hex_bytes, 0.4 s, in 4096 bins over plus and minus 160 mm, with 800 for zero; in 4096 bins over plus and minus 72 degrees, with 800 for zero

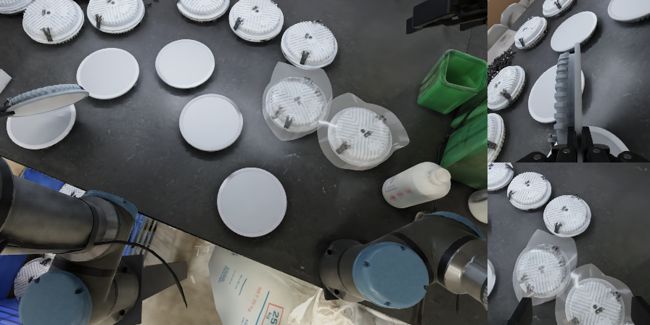R 316 320 344, -7 87 49, 99 2 12, 87. L -524 566 310, 51 58 63, 37 51 -77, 7. Camera 757, 4 95 32, 100 -4 0

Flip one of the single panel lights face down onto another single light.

80080080080080080000453770779784D77FBEDFFF
